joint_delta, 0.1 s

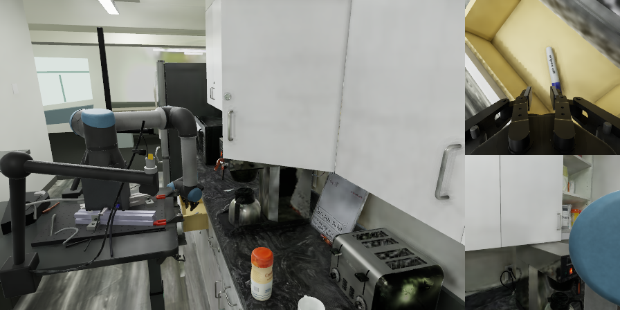R joints -141 2 87 -190 -69 -13, 303 526 -63, -10 38 -92, 79 -53 -31, 30. Camera 396 -1138 756, 11 96 -28, 99 -11 0

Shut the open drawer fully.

R500396585678538755499
